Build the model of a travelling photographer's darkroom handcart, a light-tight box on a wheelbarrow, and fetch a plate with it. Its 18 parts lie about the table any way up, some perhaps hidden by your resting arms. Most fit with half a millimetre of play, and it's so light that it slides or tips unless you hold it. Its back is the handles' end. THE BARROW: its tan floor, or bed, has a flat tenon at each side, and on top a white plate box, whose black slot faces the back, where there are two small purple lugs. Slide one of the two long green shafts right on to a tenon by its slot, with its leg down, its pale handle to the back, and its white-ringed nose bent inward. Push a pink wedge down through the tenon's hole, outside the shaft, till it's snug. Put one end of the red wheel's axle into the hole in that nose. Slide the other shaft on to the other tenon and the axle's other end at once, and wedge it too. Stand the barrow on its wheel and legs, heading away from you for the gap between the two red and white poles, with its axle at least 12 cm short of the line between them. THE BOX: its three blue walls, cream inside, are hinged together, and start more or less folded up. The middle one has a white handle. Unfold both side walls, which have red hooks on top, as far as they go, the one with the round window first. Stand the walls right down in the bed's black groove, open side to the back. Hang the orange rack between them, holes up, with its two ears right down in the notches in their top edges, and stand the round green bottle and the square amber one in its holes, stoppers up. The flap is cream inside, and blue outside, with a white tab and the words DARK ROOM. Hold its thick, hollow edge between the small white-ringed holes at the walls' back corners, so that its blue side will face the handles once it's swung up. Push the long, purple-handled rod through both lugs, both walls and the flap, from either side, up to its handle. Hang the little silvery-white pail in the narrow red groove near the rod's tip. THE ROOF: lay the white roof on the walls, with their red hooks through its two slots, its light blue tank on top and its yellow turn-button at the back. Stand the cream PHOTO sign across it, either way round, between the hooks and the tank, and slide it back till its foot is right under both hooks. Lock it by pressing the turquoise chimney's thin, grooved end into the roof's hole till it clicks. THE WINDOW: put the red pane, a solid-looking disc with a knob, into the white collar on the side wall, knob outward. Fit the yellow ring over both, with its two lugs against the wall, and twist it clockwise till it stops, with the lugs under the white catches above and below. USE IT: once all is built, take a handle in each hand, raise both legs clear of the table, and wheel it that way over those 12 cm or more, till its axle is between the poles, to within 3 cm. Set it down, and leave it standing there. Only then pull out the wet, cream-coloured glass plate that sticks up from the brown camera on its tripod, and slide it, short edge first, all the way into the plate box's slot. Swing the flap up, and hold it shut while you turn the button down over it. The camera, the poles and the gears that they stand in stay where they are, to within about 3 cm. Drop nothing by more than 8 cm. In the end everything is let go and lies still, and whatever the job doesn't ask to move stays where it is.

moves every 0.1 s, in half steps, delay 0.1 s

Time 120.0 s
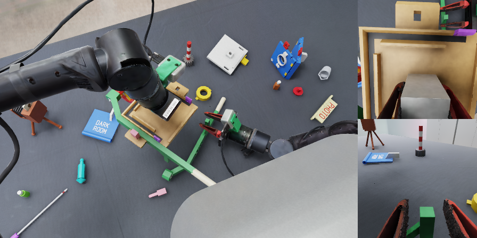C566 R517683327413514547548500588032 L487633312514597519581499441032

R493500501
R498500499500500500470
R500500500500500500470
R500500500502500501484
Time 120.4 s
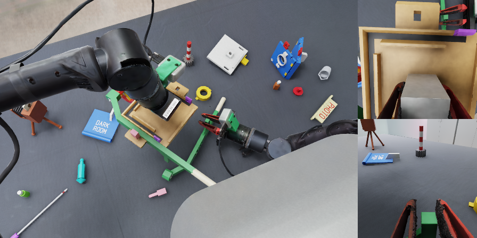C566 R516683328413514547547500588017 L487633312514597519581499441032

R500500500500500500490
R500502500500500500490
R500500500500500500490
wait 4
R501478498
R503456497
R503448510506490496490
